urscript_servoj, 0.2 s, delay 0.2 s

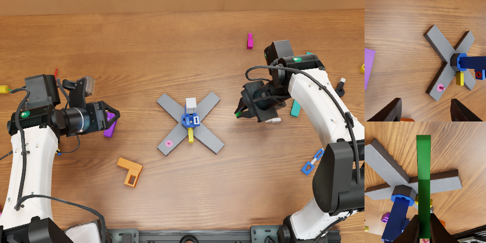R joints 7 104 80 -65 -29 76, 322 -130 128, -3 48 -88, -93 -35 -15, 10. L joints 13 80 59 -51 37 2, 305 215 172, 38 -53 -76, -3 -83 56, 46. Camera 21 36 913, 34 -1 -94, -2 -100 0
servoj([0.1172, 1.8178, 1.3878, -1.1425, -0.5036, 1.3242]) # right
rq_move(230) # right
servoj([0.2275, 1.3893, 1.0236, -0.8838, 0.6431, 0.0284]) # left
rq_move(134) # left

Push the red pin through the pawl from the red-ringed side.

servoj([0.2199, 1.7191, 1.3068, -1.1018, -0.3744, 1.3002]) # right
rq_move(255) # right
servoj([0.3495, 1.4893, 1.0645, -0.7975, 0.5833, 0.2131]) # left
rq_move(133) # left
